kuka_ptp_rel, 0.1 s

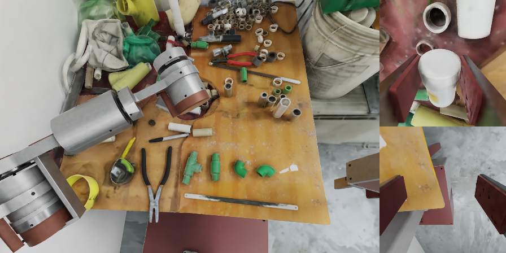R joints 137 -59 -112 -91 59 125 40, 405 -362 83, -9 15 -98, -16 -98 -14, 63. L joints -138 -110 150 -43 -11 86 52, 652 109 36, 29 20 -94, -92 32 -21, 31. Camera 348 -58 589, 32 18 -93, 13 -98 -15

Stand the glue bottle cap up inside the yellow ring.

L: PTP_REL {A1 0.95, A2 -0.05, A3 -0.17, A4 -1.30, A5 2.01, A6 0.86, A7 -2.34}
L: GRIP(24.2)
